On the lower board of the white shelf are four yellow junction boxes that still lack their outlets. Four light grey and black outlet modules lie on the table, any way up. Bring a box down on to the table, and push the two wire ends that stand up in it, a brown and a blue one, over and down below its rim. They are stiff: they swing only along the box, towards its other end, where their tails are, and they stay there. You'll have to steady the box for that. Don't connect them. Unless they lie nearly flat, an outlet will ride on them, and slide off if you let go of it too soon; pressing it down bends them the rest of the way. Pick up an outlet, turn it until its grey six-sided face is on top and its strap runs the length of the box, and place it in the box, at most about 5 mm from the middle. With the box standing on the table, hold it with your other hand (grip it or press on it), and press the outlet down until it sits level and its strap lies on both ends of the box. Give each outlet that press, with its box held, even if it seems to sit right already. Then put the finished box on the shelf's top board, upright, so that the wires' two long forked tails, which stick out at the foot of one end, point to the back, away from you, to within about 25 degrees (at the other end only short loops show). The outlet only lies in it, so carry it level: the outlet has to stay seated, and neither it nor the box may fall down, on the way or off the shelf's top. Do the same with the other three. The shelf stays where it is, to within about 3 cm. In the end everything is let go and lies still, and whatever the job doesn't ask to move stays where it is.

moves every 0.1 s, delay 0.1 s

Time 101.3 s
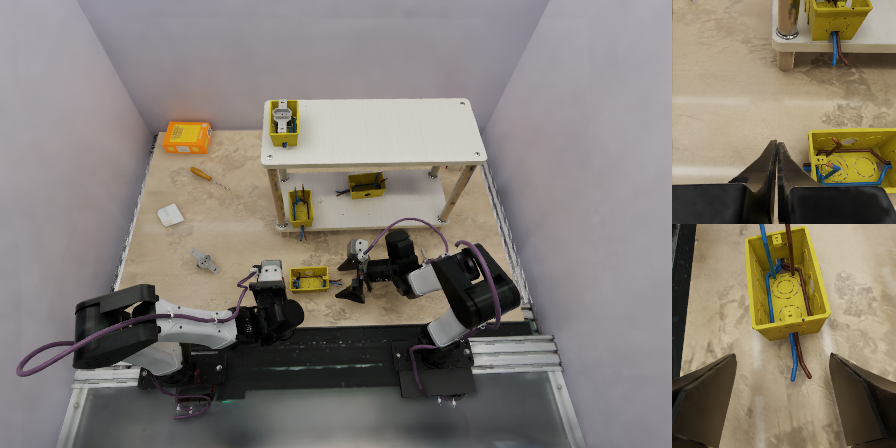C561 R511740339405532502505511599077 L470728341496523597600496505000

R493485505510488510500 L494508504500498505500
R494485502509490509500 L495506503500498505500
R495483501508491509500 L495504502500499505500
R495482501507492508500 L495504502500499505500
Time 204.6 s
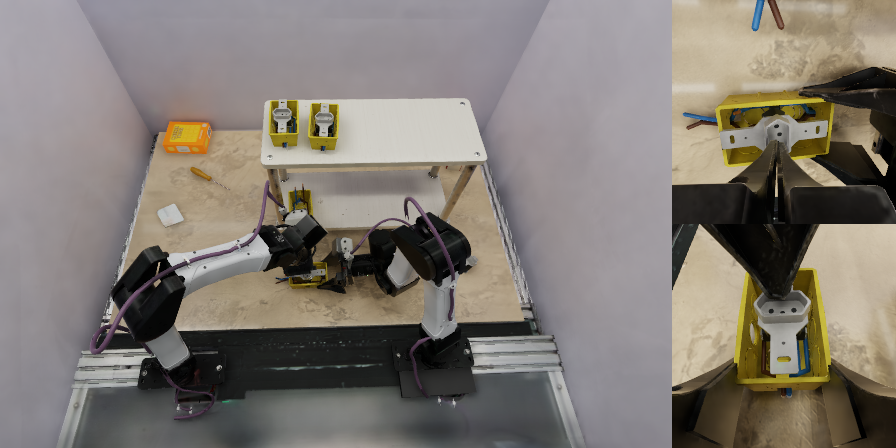C561 R498742343402519495495502600060 L490733346514590542598481507000

L491518493497501504500
L491517492497501504500
L490517492497501505500
L490517492497500505500
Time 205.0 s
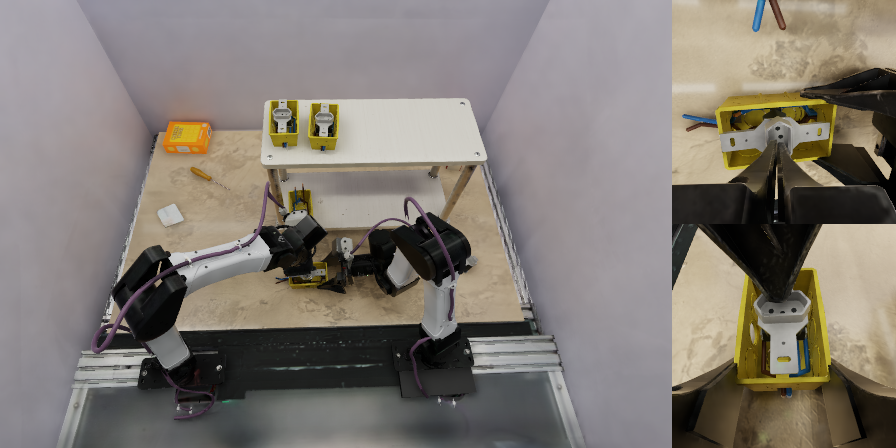C561 R498742343402519495495502600060 L489734346514590542598482507000

L490517492497500505500
L490517492497500504500
L490517492497500504500
L492515493497500504500
L493513495498500503500
L497507498500500501500
L502501502501500499500
L502493502
L502485502
L502486502
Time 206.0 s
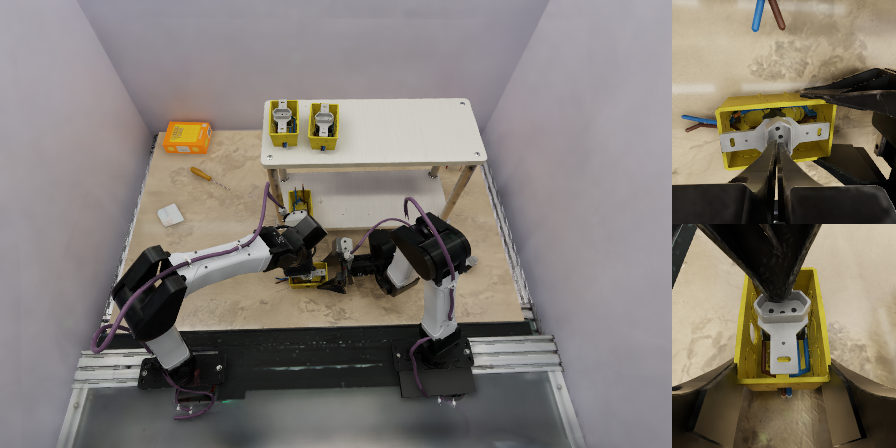C561 R498742343402520495495502600060 L490734346514590542598481507000

L502486502
L503488503502500498500
L504489503502500497500
L505488504503500497500
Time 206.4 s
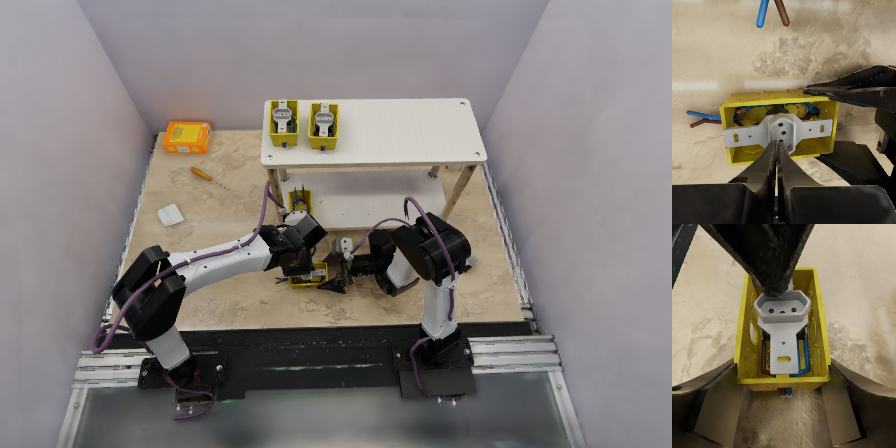C561 R498742343402520495495502600060 L489733345513590541598483507000

L505488504503500497500
L505488504503500497500
L504489504503500497500
L503491503502500498500
L502493502
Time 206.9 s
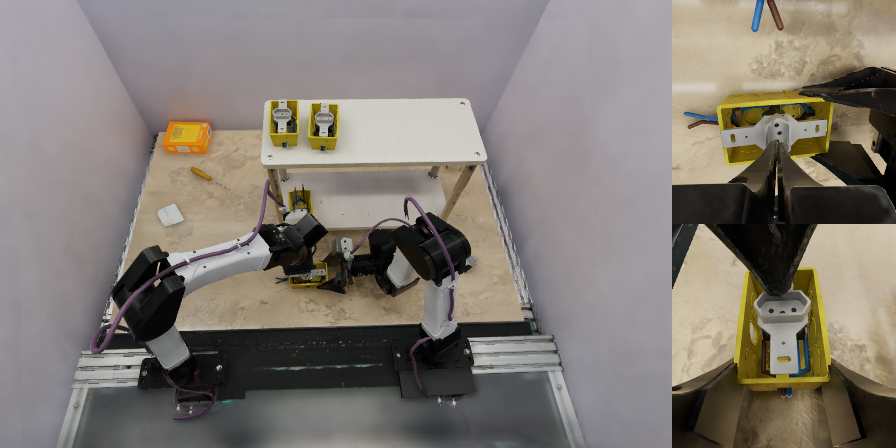C561 R498742343402520495495502600060 L490732346514590542598482507000

L502495502
L500499500
hold
hold
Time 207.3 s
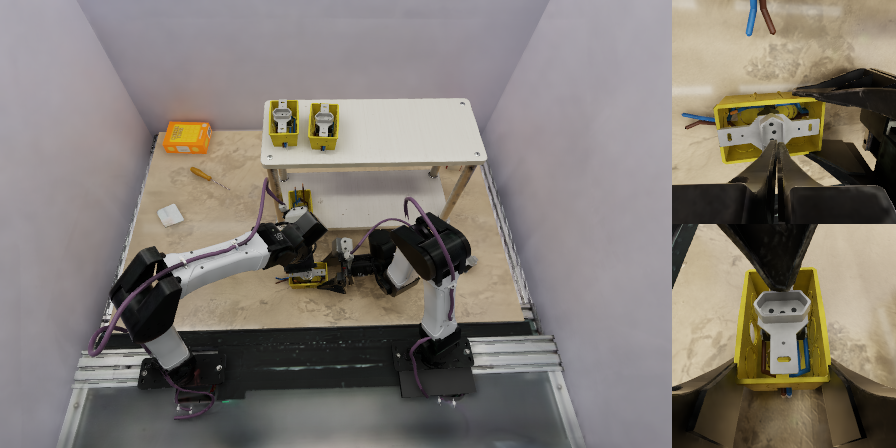C561 R498742343402520495495502600060 L490730347515589543598480507000

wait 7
L490498506505499500540
L480494512509499501540
L479489519517497502540
L483485526524496502540
L491484531528496503540
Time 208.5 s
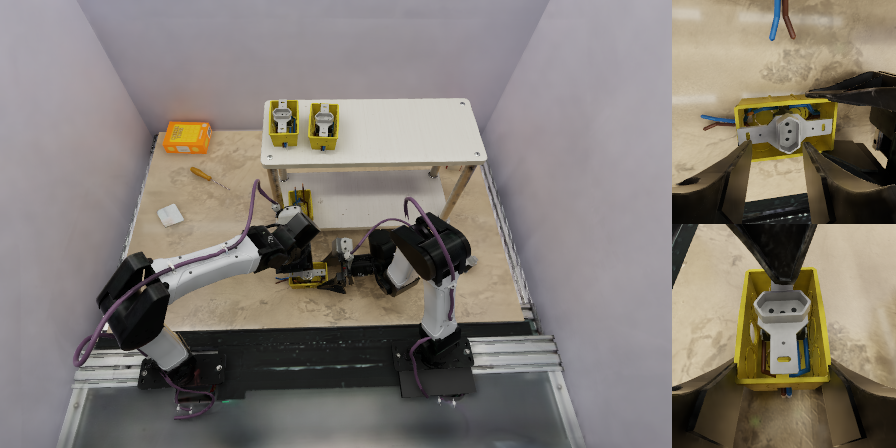C561 R498742343402520495495502600060 L486728348514586549598480506048

L494485532530495505532
R500488498 L498485533530495506509
R501476497500498501490 L499484532531495506500
R507471493 L499483532531494506500
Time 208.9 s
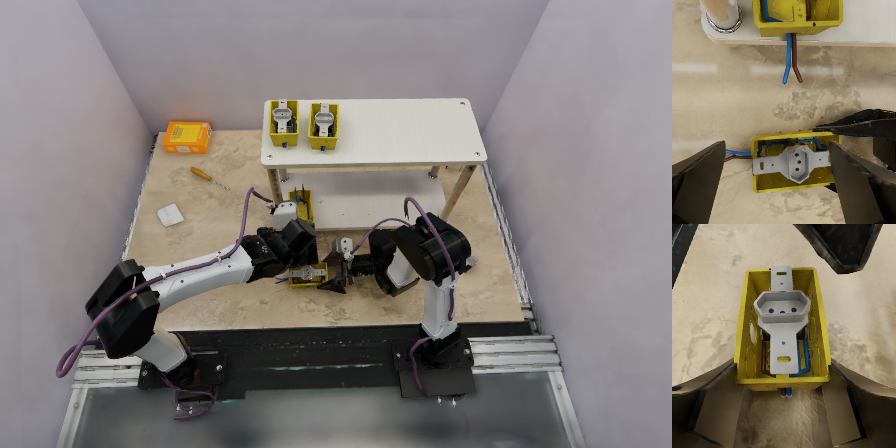C561 R498741343402520495495502600060 L483724355508572569599485504085

R513471489501497502490 L499481532531492506500
R526481481499497500490 L502481529528492506500
R537491474496497498490 L503483525525492506500
R538495473495498498490 L502492520520493506500
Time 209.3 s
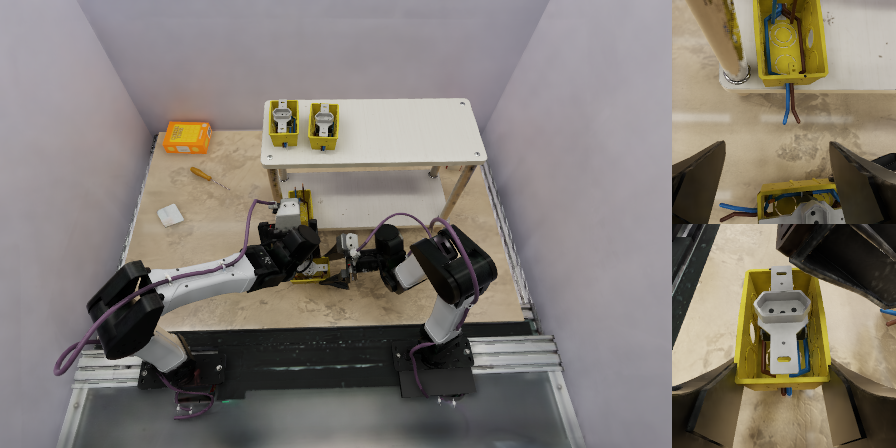C561 R501731342402517494493496600060 L483719362501552586599489505085

R537491472495499499490 L504496516519493508500
R537491470494501499490 L507496515520493508500
R529496473492500498490 L507497512516494506500
R528493474492502499490 L507499510515494506500
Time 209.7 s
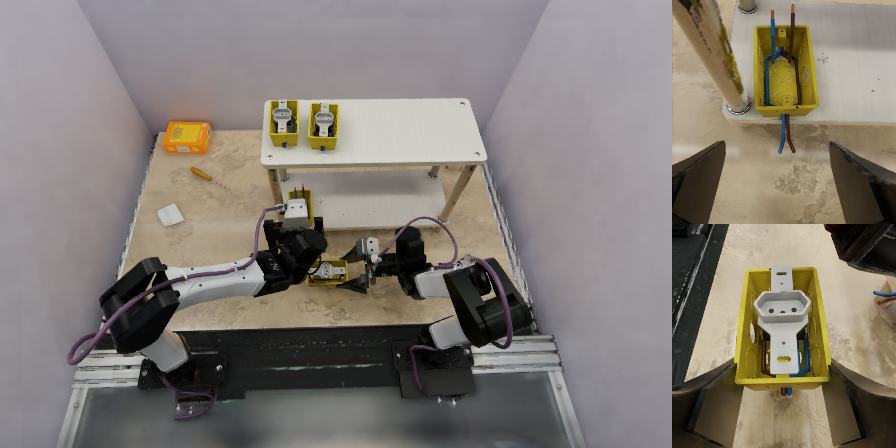C561 R512725338401516498497492600060 L485716366495536593600495507085

R527494475490504498490 L505500509515493506500
R531490474489507499490 L505513512511495506500
R532486474490510499490 L504526514506498505500
R531485473488512500490 L501524511502499503500
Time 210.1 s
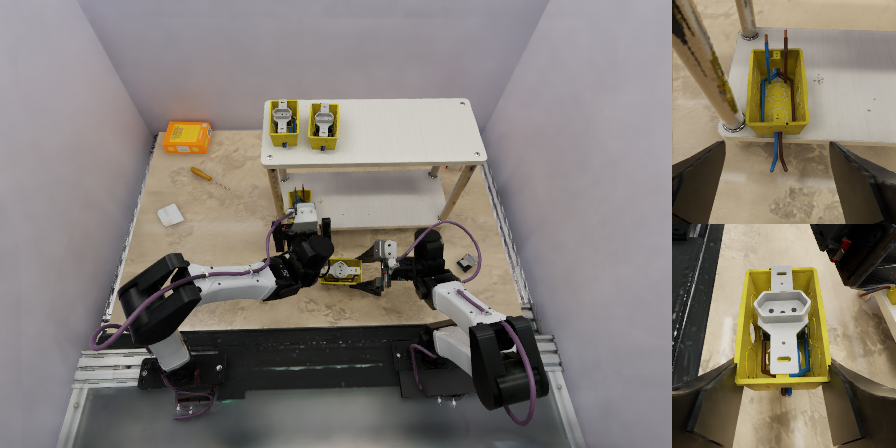C561 R520718336402516506504488599060 L487716369490524597599500510085

R529483473486514500490 L500516507
R527475477486516501490 L499509505
R524468480486517502490 L499508504
R517475481486513503490 L498509503
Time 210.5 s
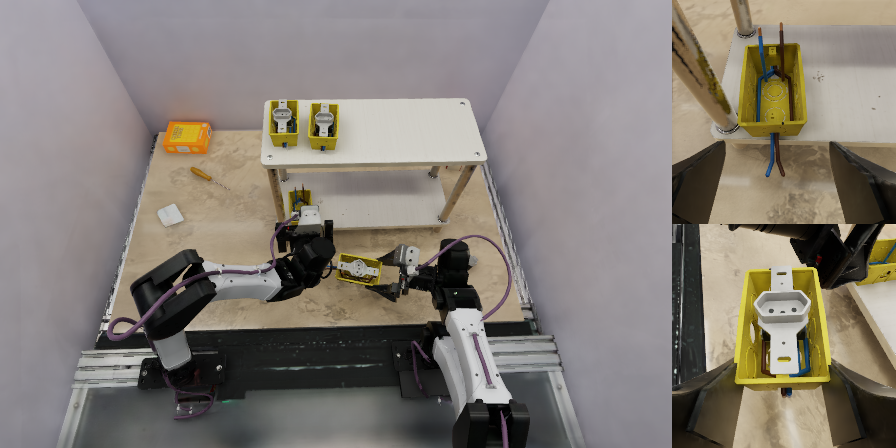C561 R530710333405517525523487596060 L488719370490523597599501510085

R513474483485512504490 L498510503
R511471485486512504490 L498510502
R510464488489512505490 L499509501
R510458492492512504490 L499505500
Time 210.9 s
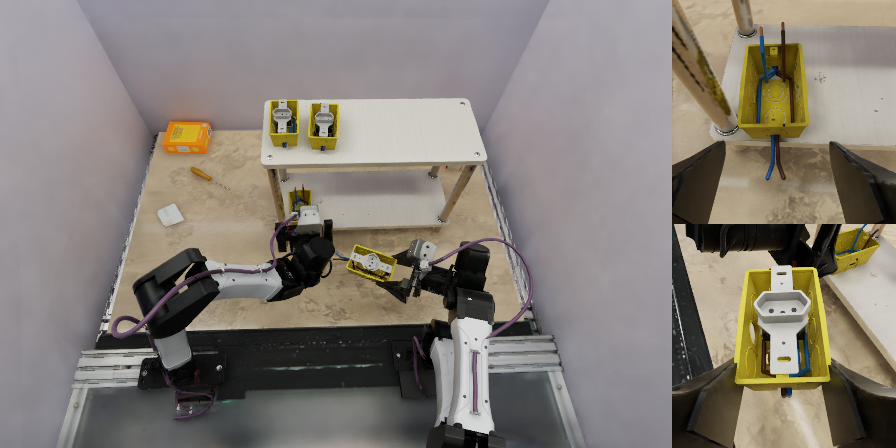C561 R536701331410519539539493592060 L487720371489522597599501511085

R508458493492511505490 L500501500
R506458494492509505490
R505457496492508506490
R504457498492506506490
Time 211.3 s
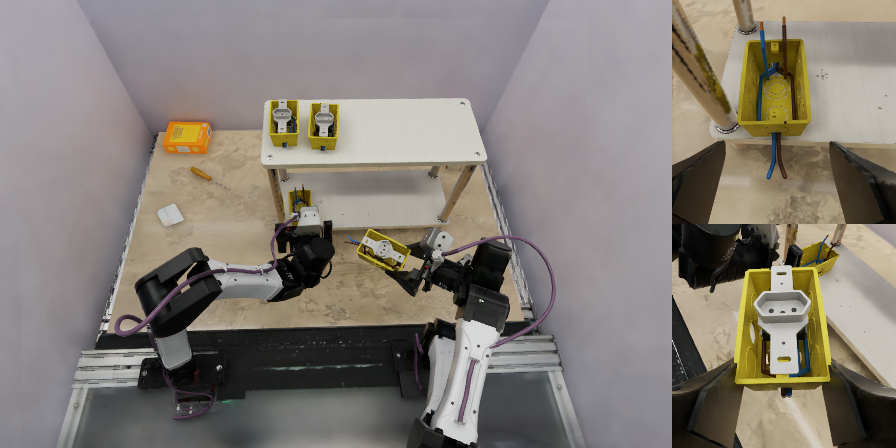C561 R540687332416520551551492586060 L487721371489523597599501511085

R503457499493506506490
R502456499493504506490
R501456498493504506490
R501456499492504506490
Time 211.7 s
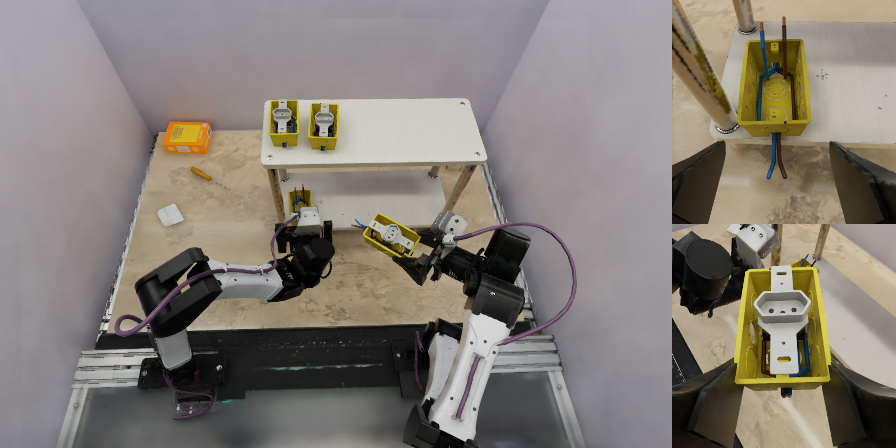C561 R542672333420519557556491582060 L487721371489523597599501511085

R502457501492504506490
R502458502493505506490
R503458505493506506490
R503473503492505506490
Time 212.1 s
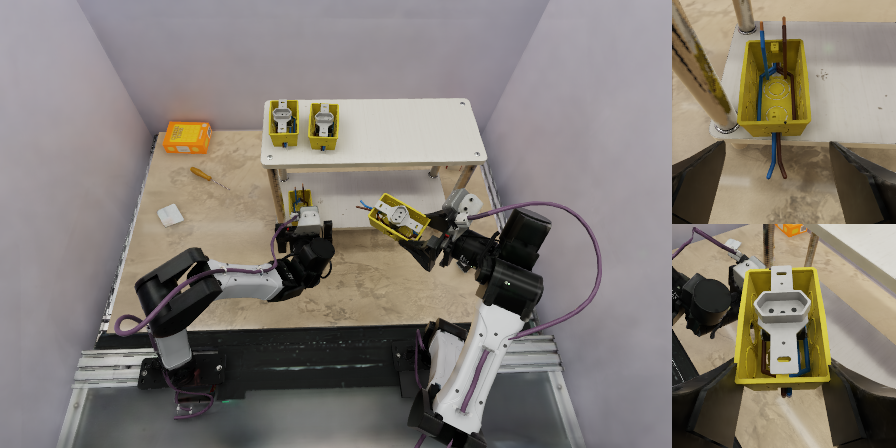C561 R543657334421518559559491581060 L487721371489523597599501511085

R505472507493506505490
R508470512494508504490
R510463516494509504490
R509471514495508503490
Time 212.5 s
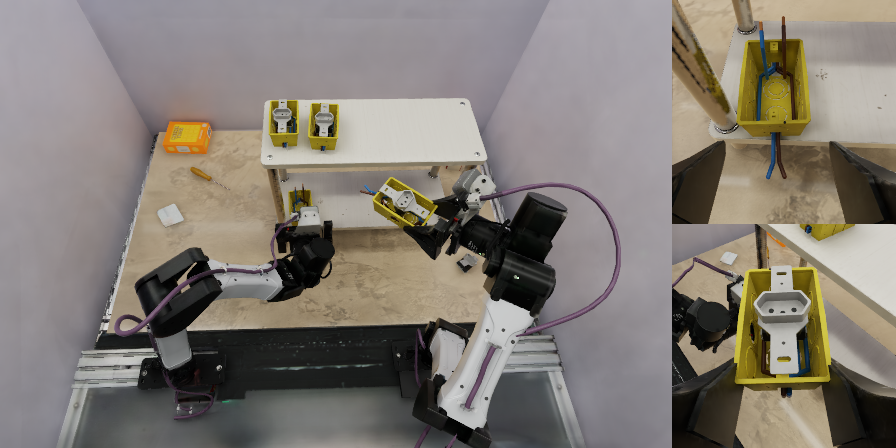C561 R544647336424517562562494578060 L487721371489523597599501511085

R510472518496509503490
R511474523496510503490
R513468528497512503490
R512472525498511502490
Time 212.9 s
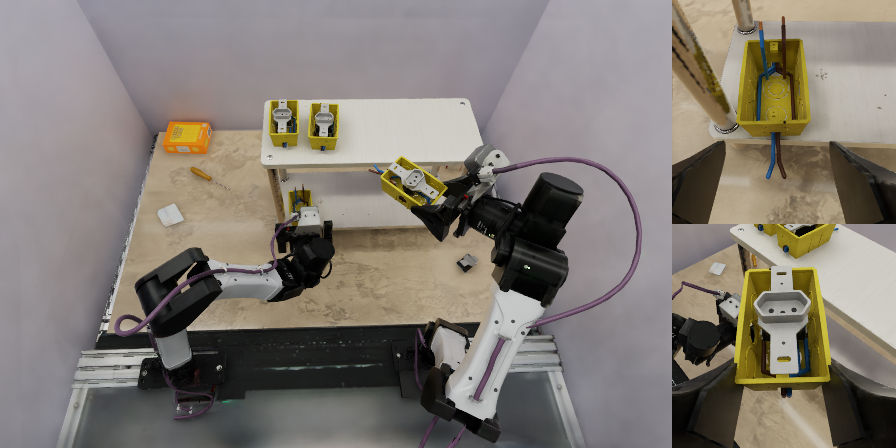C561 R546638341428517567567495574060 L487721371489523597599501511085

R514477531498514503490
R515481536499516503490
R516479541500518503490
R520480548501522502490
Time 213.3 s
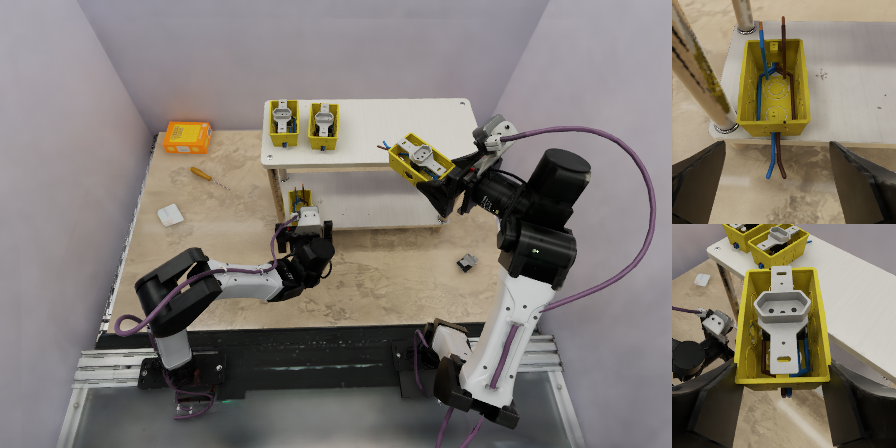C561 R549632349434518573573497568060 L487721371489523597599501511085

R522483553501525502490
R521487548502524502490
R523489548503526502490
R525489548504528502490
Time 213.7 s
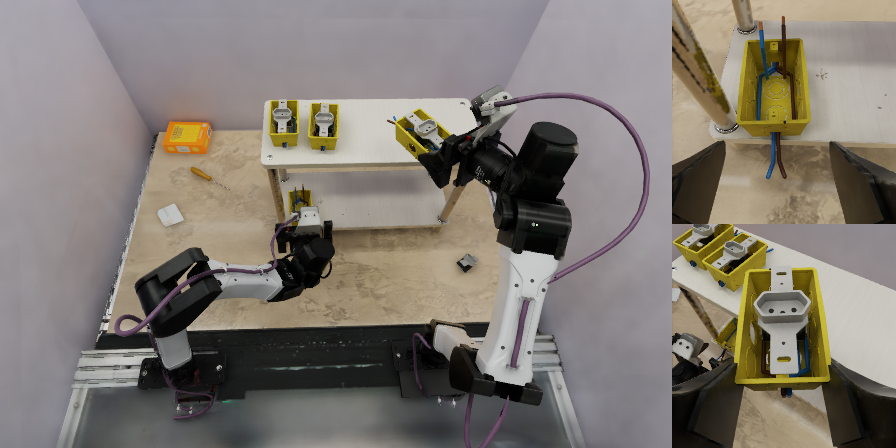C561 R551631363445520581583500556060 L487721371489523597599501511085

R521488539505525502490
R522490541505526502490
R524493545505529503490
R521493537505524503490
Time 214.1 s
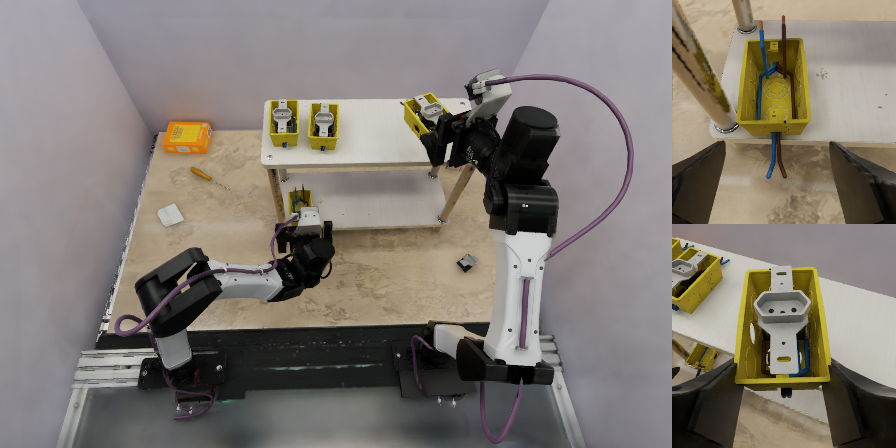C561 R554632374461521590592499540060 L487721371489523597599502511085

R521497539505526503490
R523500540505528503490
R519500538505527503490
R517501536506524503490
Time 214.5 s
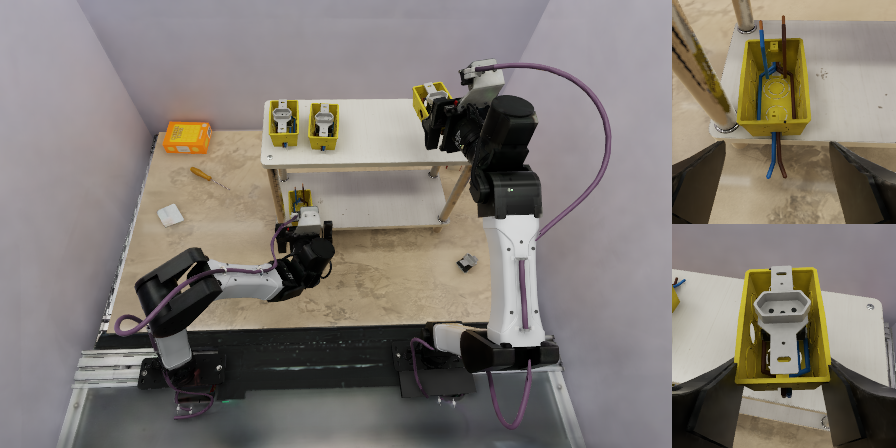C561 R557634384479521596598499522060 L487721371489523597599502511085

R515510525506518503490
R511518515506512503490
R508523508506508503490
R505517503507506503490
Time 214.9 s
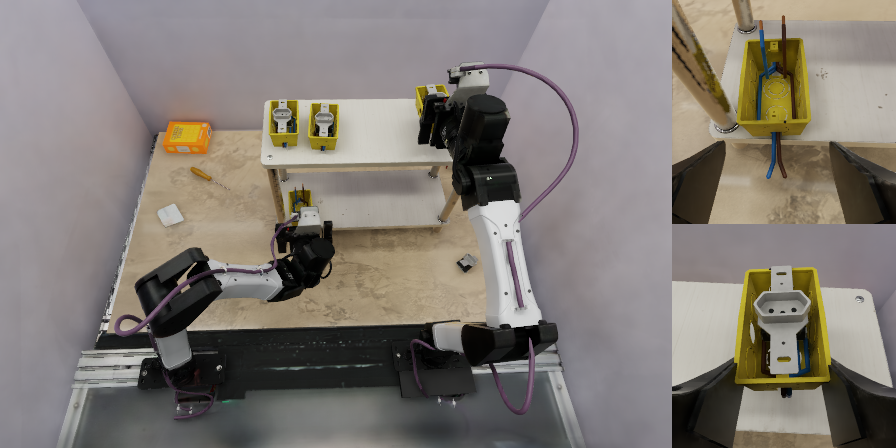C561 R559644392492524597600498509060 L487721371489523597599502511085

R504506501509505503490
R503492501510504503490
R503491501510504503490
R503492501509504503490
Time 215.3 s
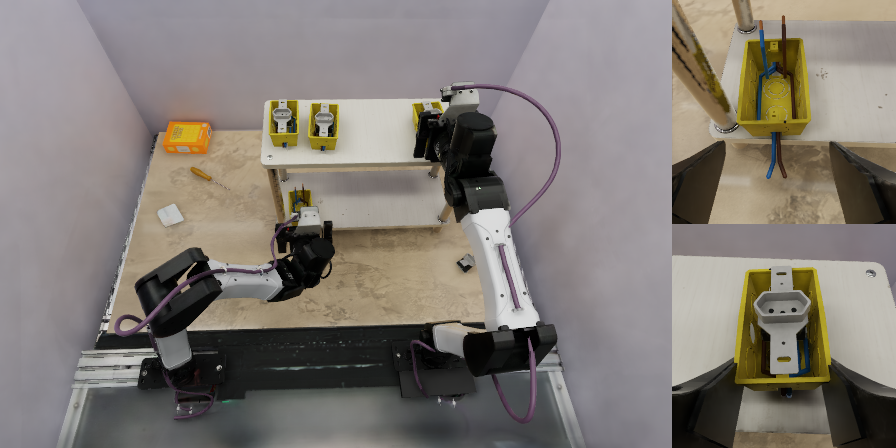C561 R559653392493525596600498508060 L487721371489523597599502511085

R503497500507504503490
R504497500506504503490
R503497501505504503490
R503500501504504503490
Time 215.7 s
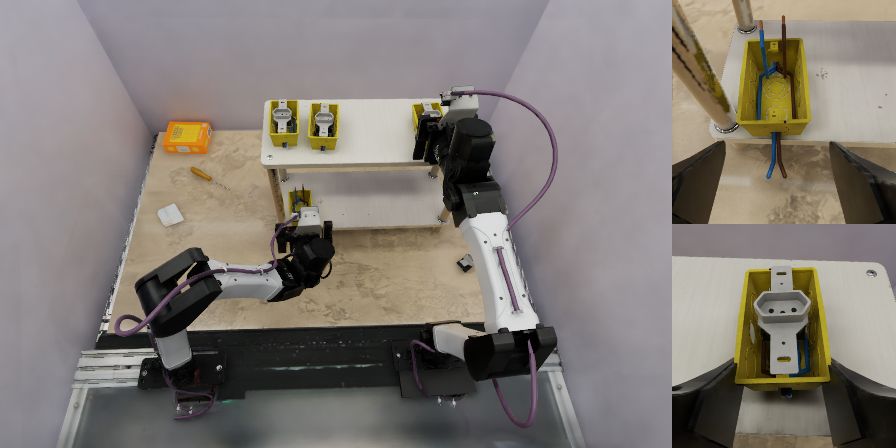C561 R559654393493523597600498508060 L487721371489523597599502511085

R503502501503504503490
R503505500503504502490
R504505500502504502490
R503505500501504502490
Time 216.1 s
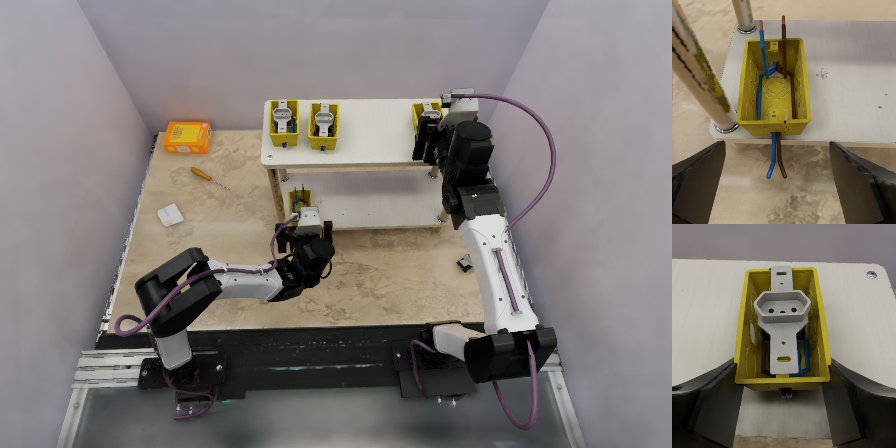C561 R559654393493521598600498508060 L487721371489523597599502511085

R504504500500504502490
R503504500500504502490
R503504500500504502490
R504504500500504502490
R504504500500503501490
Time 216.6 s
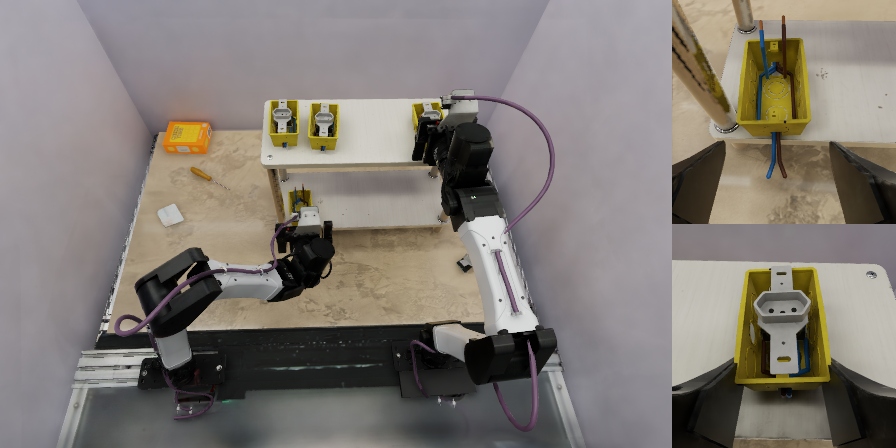C561 R559655393493520598600499507060 L487721371489523597599502511085

R504503500
R503503500
R503503500
R503503500
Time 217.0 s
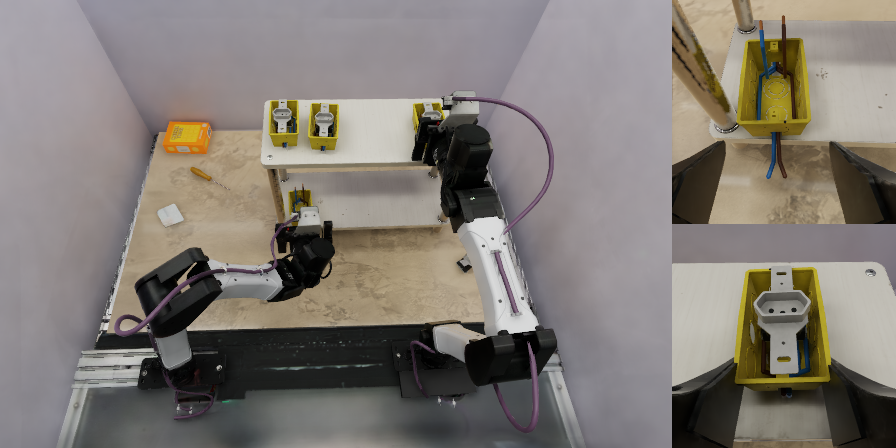C561 R559655393494519598600501506060 L487721371489523597599502511085

R502503500
R502502500
R502502500
R502502500
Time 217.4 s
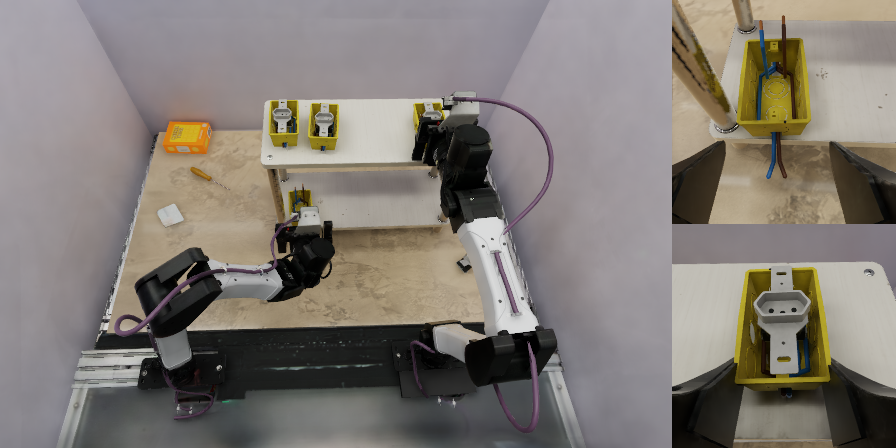C561 R559655393495519598600501505060 L487721371489523597599502511085

R501502500
R501503500
R501502500
R501502500
R501503500
R501502500
R501502500
R500502500
R500502500499500500518 L504498507502500499500
R500502499499500500518 L508496514503500498500
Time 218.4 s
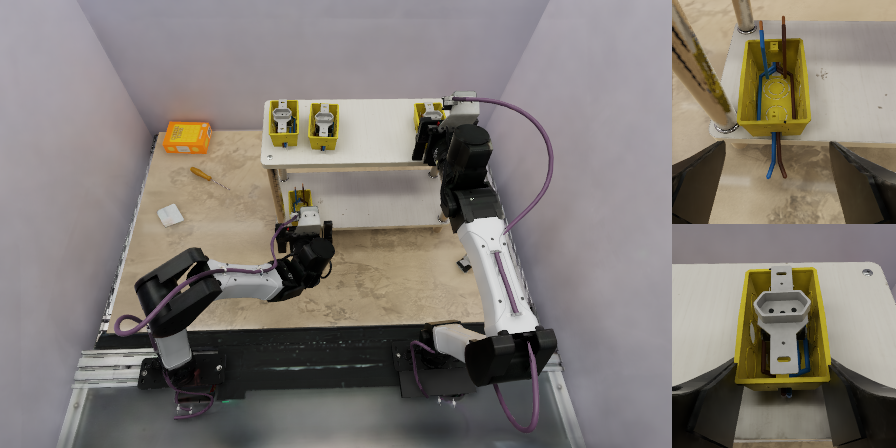C561 R560655393495519598600500505060 L487721371489523597599501511085

R500502500499500500517 L508498518503500498500
R498499500 L508502521503501499500
R498497489500499502500 L507506521
R499497478498500502500 L506509520502502501500
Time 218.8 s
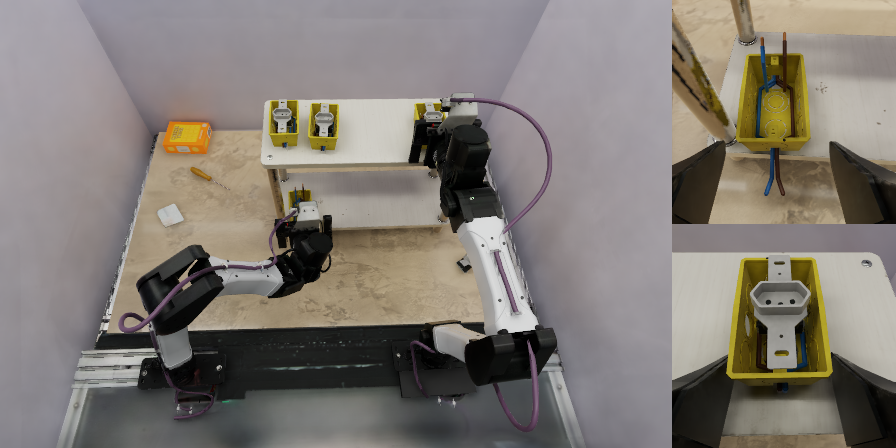C561 R560657392497522597600498504077 L487720375488521597599500512085

R500498478 L507506516
R500490474 L508505515503501500500
R498487477502500502500 L508505513
R497488479502499502500 L507505513
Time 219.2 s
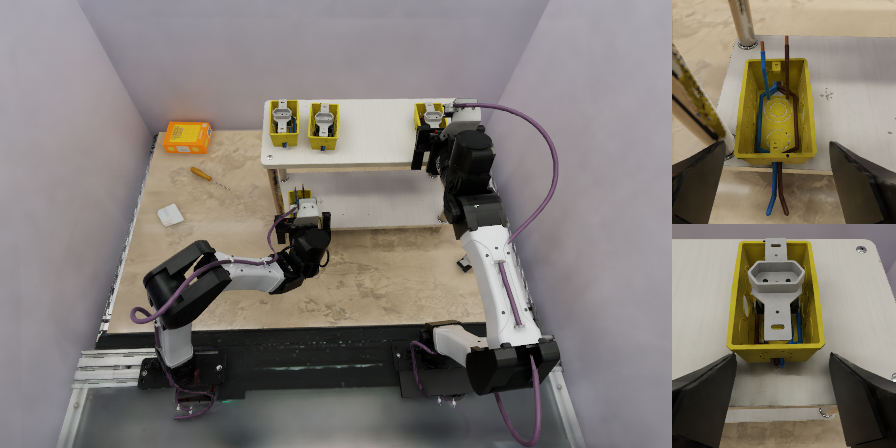C561 R561657387498525597600498503077 L486722379488520597599501512085

R496488484503499502500 L506505511
R495488486503498502500 L506506510
R494488488503498503500 L506506508
R493488489503498503500 L506508508
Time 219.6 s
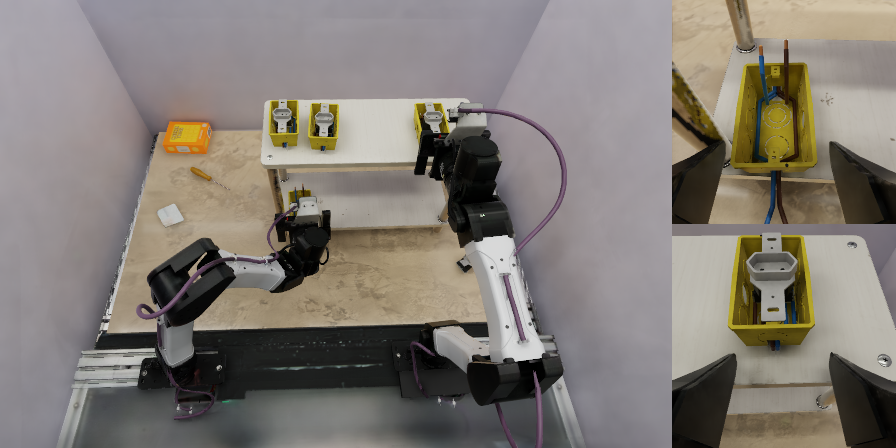C561 R562655383498524597600498502077 L486723381488519598599501512085

R493487488504498503500 L505509508
R493485488505498503500 L504510507501500501500
R493484488505498503500 L504510507
R493486490505498503500 L503509507
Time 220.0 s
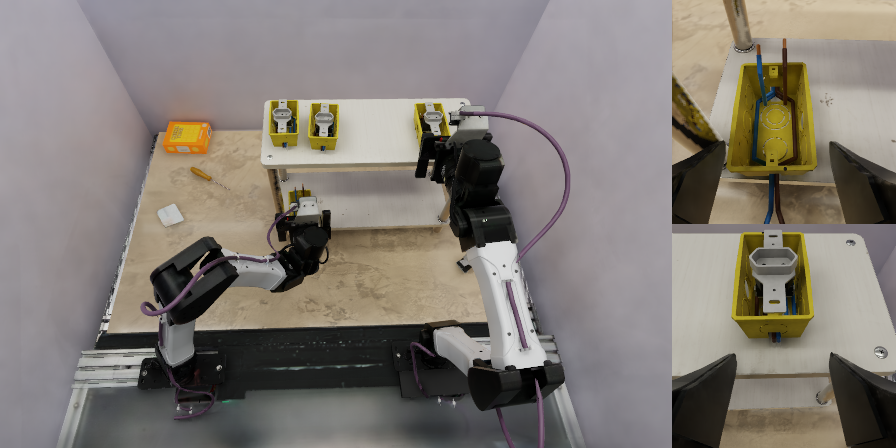C561 R562654380498523597600498503077 L486724381489519598599500511085

R493489494504498503500 L503507506
R493491496503498503500 L503505506
R494492497503498503500 L503505505
R494492497503498503500 L503506505
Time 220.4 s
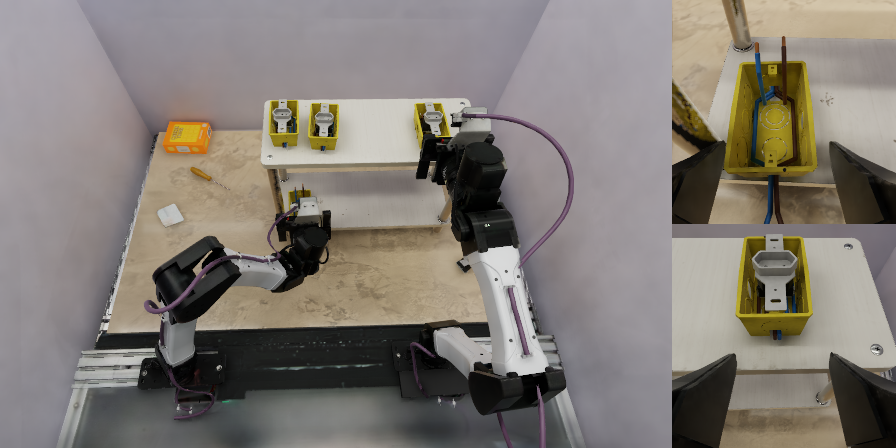C561 R562653379498522598600498503077 L486724382489518598599501511085

R494492497503498503500 L503505504
R494493498503498502500 L502502502
R495493498502499502500 L502498501
R496495500 L502497501
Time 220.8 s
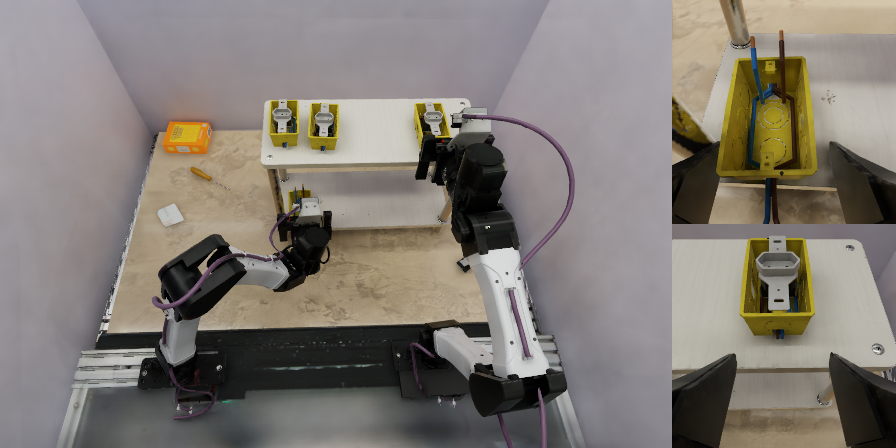C561 R561652378497521598600498504077 L487726383488518598599502512085

R498496501 L501498500
R500497501
R501496501
R501497501
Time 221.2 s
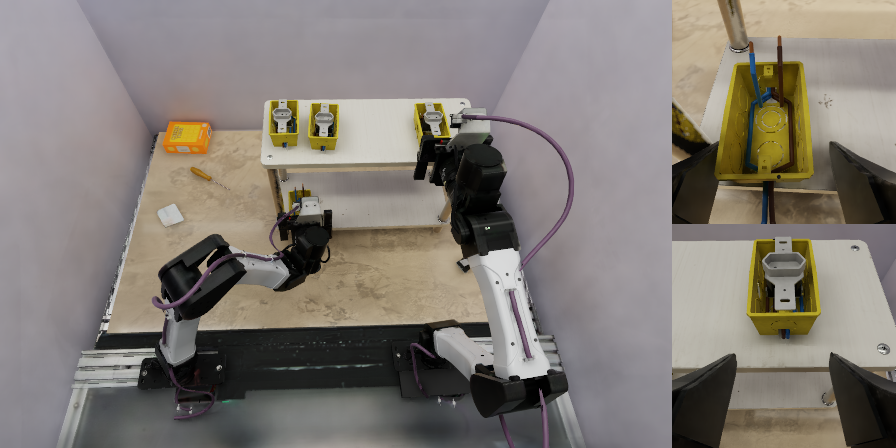C561 R560652378496521598600500505077 L487726383488518598599501512085

R501497501
R501497501
R501497501
R501497501
R500497501
R500497501
R500496501
R500496500
R500496500
hold
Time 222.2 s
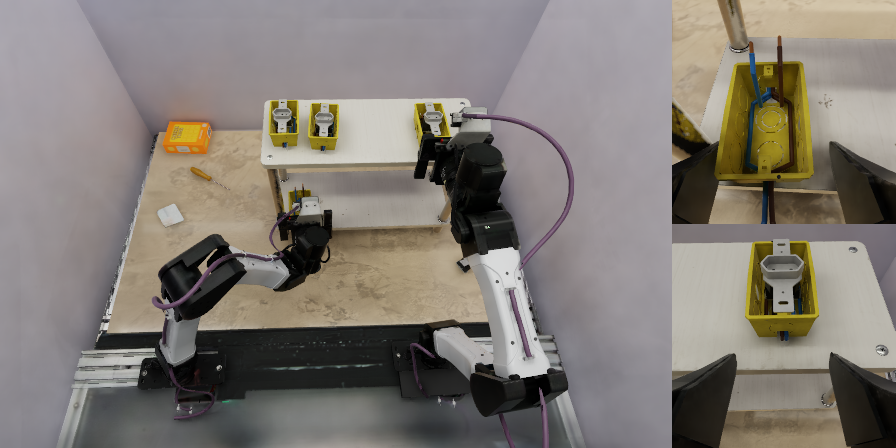C561 R561651378496520598600500504077 L487726383488518598599501512085

L500501499500500500460
L500501499500500500460
L500501499500500500460
L499501500500500500460
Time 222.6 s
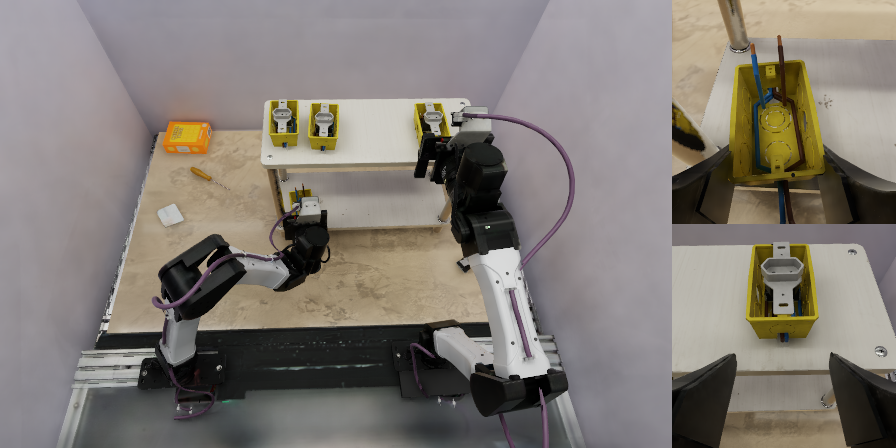C561 R561651378496520598600500504077 L487726383488517598599501512060

L499501500500500500460
L499501500500500500460
hold
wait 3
R499507491498501500460 L508489495
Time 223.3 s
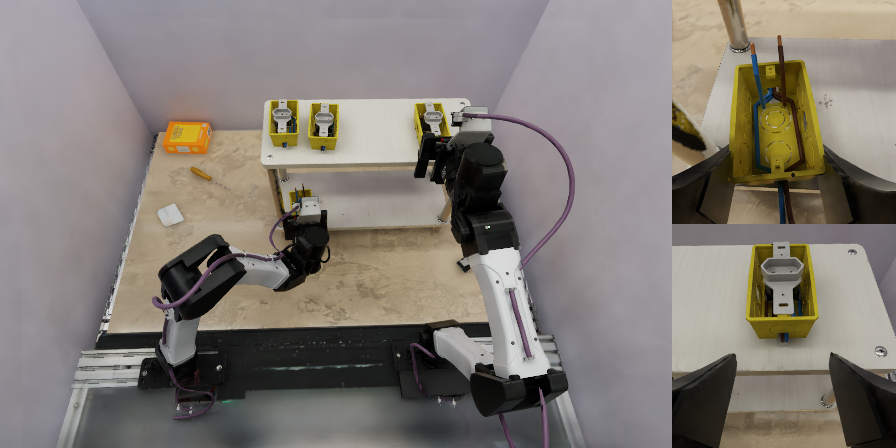C561 R561651378496520598600500504077 L487726383488517598599501512060

R499513483497504500460 L516478490
R494518472496504500460 L521472488500505499490
R491526464495505500460 L525466488501511497490
R489535466495505501465 L521463487503518495490
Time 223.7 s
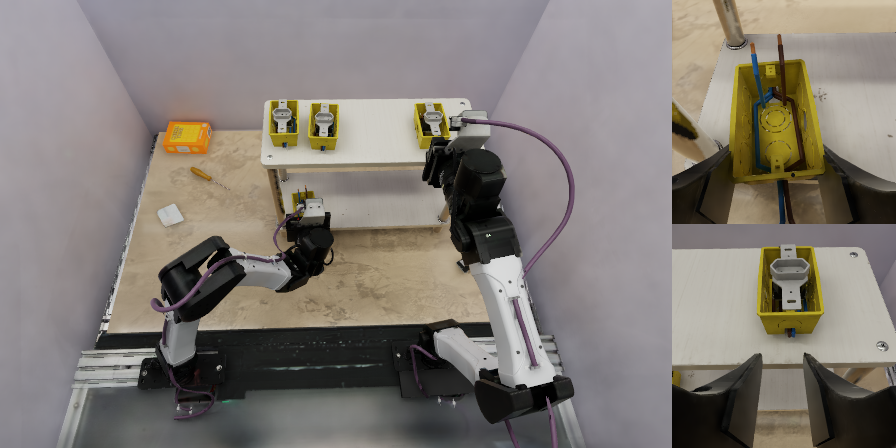C561 R558649373496517598600500504027 L489725381490519598599504510060

R487540471495506501482 L517463487504523494490
R485544478495506501500 L512470482503527496490
R484543483496506502500 L511473481503530497490
R484545486496506502500 L511474479504531497490
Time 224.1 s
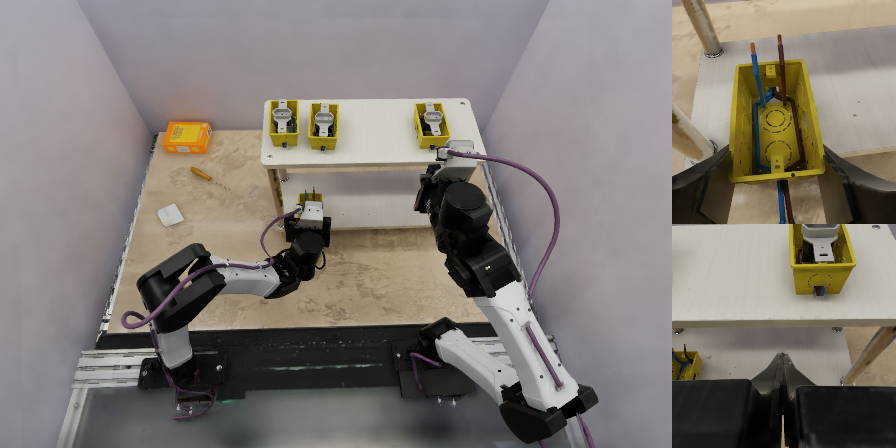C561 R551655363493516598600503507000 L492720375509520598600502491060

R484547489496506502500 L508474480504530496490
R492536493497506501500 L509475487505523496490
R492536493498506501500 L509476486504523496490
R491537493498506501500 L508478484504524496490
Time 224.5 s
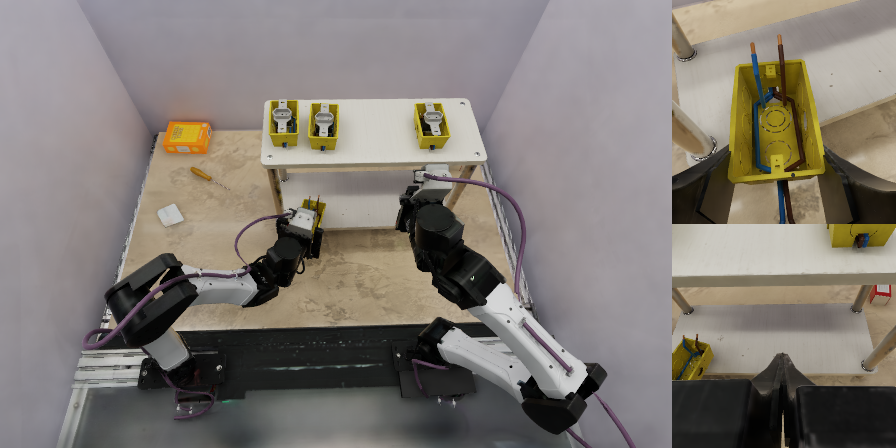C561 R544665359492519598600504507000 L491718369531521593595502468060

R491534494498505500500 L505481485503520497490
R488539493497504499500 L504479484504521497490
R488540494497505499500 L506479482504524496490
R490538494497504499500 L505484484504521497490
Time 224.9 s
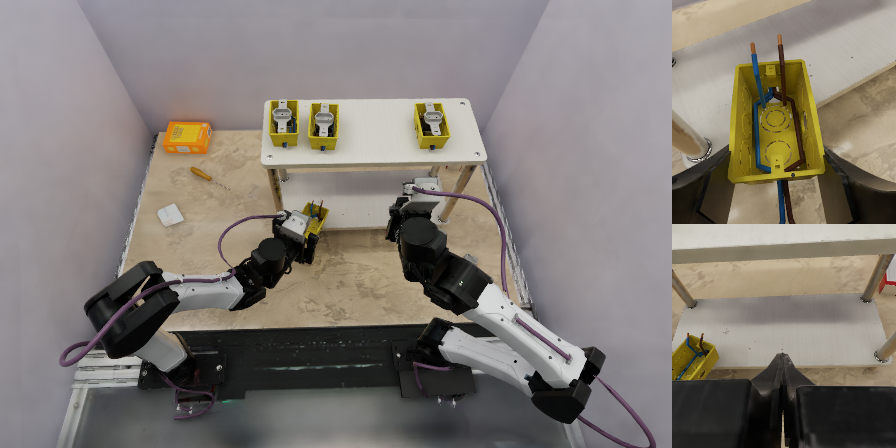C561 R539672356492519598600506507000 L491716365546521586588501452060

R488542493497504498500 L503484482504522497490
R488543493498505499500 L505482480505524496490
R491537493499504499500 L505483483505521496490
R489541493498504498500 L504483482506523496490
